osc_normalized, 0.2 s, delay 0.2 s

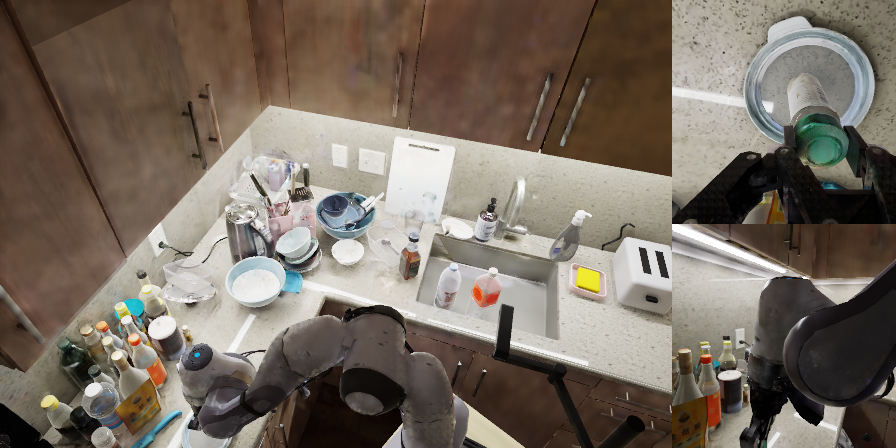R 530 303 116, 13 9 -99, -56 83 0, 41. Camera -111 442 1356, 51 -53 -68, -72 -69 0

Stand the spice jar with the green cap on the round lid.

[0.003, 0.002, 0.000, 0.000, 0.000, 0.000, 0.99]
